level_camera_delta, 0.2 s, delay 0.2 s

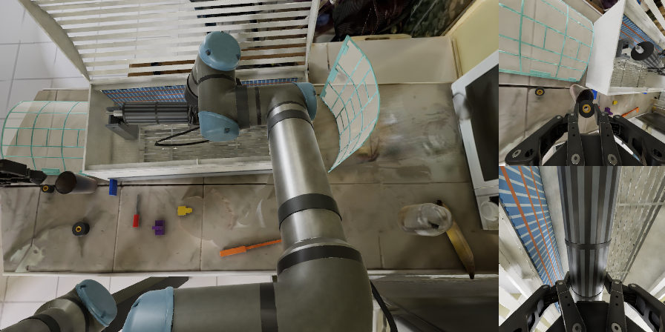R -198 737 315, -39 92 -2, 4 0 -100, 64. L -588 681 124, 49 87 3, 86 -48 18, 34. Camera 852, -5 98 21, 100 5 0

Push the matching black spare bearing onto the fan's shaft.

R500500500500500500460 L556474590448438479466
